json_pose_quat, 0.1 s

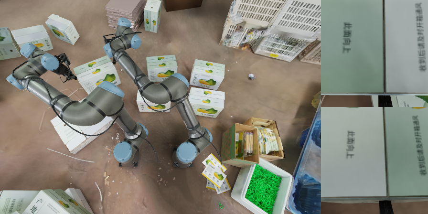R 631 318 326, -20 45 -87, 85 53 7, 0. L 477 563 334, 17 -27 -95, -85 -53 0, 0. Camera -175 -43 1151, 46 1 -89, 1 -100 0
{"right": {"position": [0.631, 0.318, 0.326], "rotation": [0.203, -0.462, -0.850, -0.152], "gripper": 0.000}, "left": {"position": [0.477, 0.563, 0.334], "rotation": [0.079, 0.864, -0.476, 0.143], "gripper": 0.000}}

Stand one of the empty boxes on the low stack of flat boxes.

{"right": {"position": [0.630, 0.321, 0.330], "rotation": [0.207, -0.460, -0.850, -0.154]}, "left": {"position": [0.478, 0.561, 0.333], "rotation": [0.081, 0.864, -0.476, 0.144]}}
